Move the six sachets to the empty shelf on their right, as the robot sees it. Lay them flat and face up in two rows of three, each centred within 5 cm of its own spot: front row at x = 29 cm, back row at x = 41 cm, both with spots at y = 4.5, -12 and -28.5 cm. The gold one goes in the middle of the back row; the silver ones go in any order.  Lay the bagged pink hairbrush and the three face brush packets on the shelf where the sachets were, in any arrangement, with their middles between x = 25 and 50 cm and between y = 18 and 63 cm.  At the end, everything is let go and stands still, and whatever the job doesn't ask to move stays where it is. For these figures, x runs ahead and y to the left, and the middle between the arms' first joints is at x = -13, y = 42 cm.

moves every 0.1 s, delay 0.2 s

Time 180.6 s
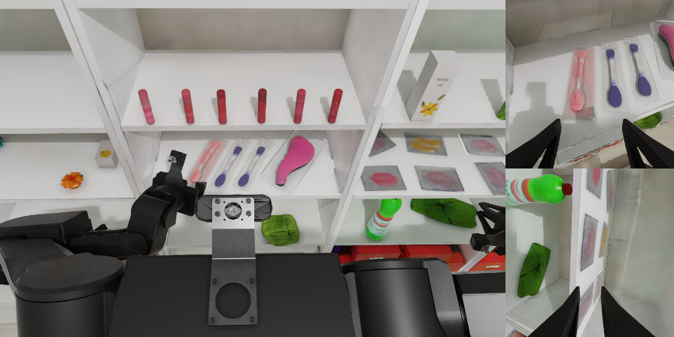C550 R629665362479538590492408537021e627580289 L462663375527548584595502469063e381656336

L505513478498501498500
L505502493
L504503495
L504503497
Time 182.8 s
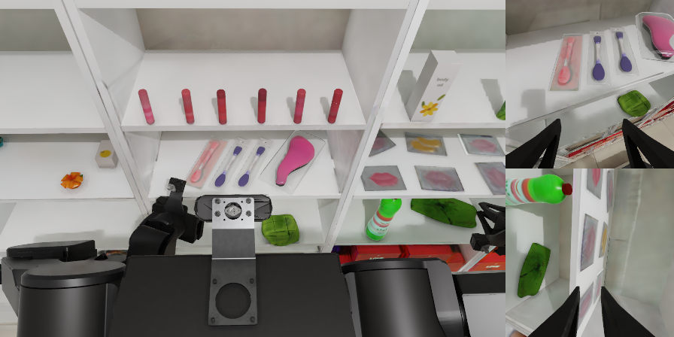C550 R629665362479538590492408537021e627580289 L464668364530546584594500467063e384666329

done
